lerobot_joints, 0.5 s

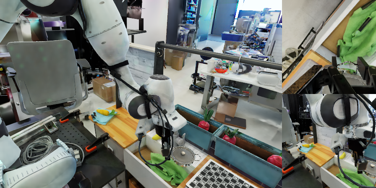R joints -27 44 -4 -115 -9 166 28, 524 -320 107, 7 -13 -99, 76 64 -3, 37. Camera 83 -651 663, 59 67 -45, 75 -66 0
{"j1.pos": -27.4, "j2.pos": 44.1, "j3.pos": -3.8, "j4.pos": -114.6, "j5.pos": -8.5, "j6.pos": 166.5, "j7.pos": 28.1, "grip.pos": 43}

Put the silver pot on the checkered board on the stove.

{"j1.pos": -36.6, "j2.pos": 51.2, "j3.pos": -0.4, "j4.pos": -98.1, "j5.pos": -8.0, "j6.pos": 157.9, "j7.pos": 19.3, "grip.pos": 0}
